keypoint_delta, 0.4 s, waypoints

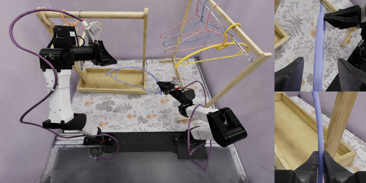R 127 623 442, -76 -23 61, 65 -20 74, 7. L -125 390 410, 80 36 48, 60 -46 -66, 41. Camera 850, -2 86 52, 100 2 0

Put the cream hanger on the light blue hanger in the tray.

R376501559494602486478603480 L450497444456486585419457571
